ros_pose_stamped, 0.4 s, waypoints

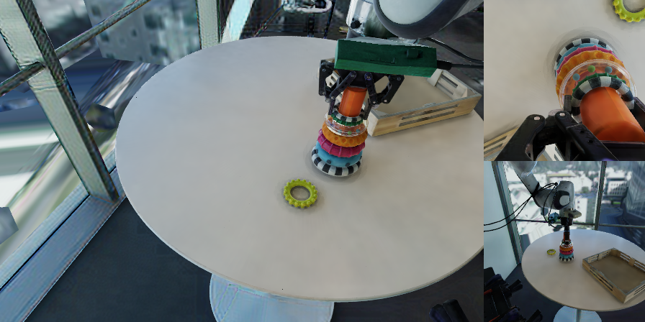R 629 71 134, 1 0 -100, 64 77 1, 62. Camera 276 494 524, 61 -33 -72, -47 -88 0
pose: {position: {x: 0.6286, y: 0.0708, z: 0.1337}, orientation: {x: 0.339, y: 0.941, z: 0.001, w: 0.006}}
gripper: {position: 0.0616}

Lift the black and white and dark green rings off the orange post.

pose: {position: {x: 0.6286, y: 0.0708, z: 0.1937}, orientation: {x: 0.337, y: 0.941, z: -0.002, w: 0.000}}
gripper: {position: 0.0212}
